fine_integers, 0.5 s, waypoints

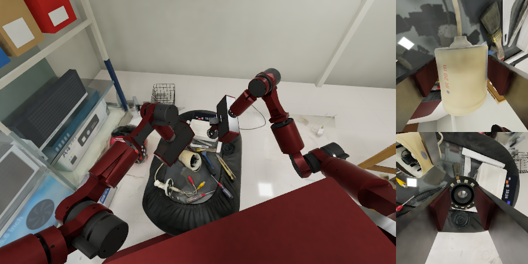R 545 -269 148, 30 28 -91, 92 -33 20, 32. L 514 -143 70, -9 -37 -92, 54 -80 27, 62. Base. Head -20 49. Camera 90 -22 730, 62 -24 -75, -34 -94 2
54480,-26931,14833,-24387,-17795,-6464,3170,51429,-14317,6975,26818,7636,-2758,6178,0,0,0,-3457,8580

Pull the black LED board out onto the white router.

60971,-28958,12741,-25241,-18028,-2842,0,51130,-14594,5378,28480,4938,130,2139,-6,1,-1,-3435,8553
